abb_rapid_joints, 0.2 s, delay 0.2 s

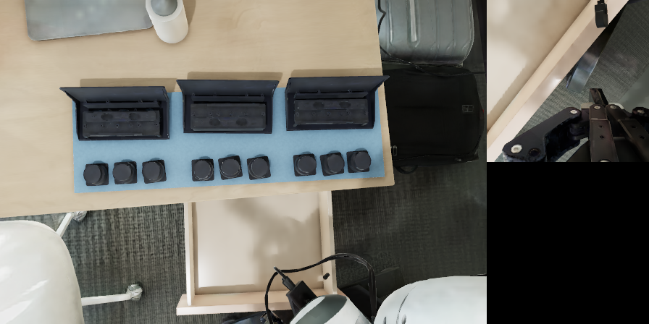R joints -6 50 18 -143 -110 162 1, 210 151 -87, -10 -6 -99, -88 -47 12, 0. Camera 525 199 793, 6 -6 -100, -24 -97 4
MoveAbsJ [-6.1,50.3,18.2,-143.4,-110.0,161.8,1.4], vmax, fine, tool0;
g_MoveTo 0.0;

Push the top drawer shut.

MoveAbsJ [-6.4,62.6,18.0,-134.8,-116.5,160.0,5.3], vmax, fine, tool0;
